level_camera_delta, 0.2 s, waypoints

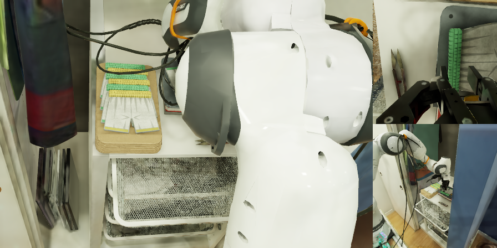R 201 789 669, 0 100 0, -17 0 99, 33. Camera 885, 17 81 57, 98 -20 0

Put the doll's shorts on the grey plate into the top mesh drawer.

R499508501500499500499
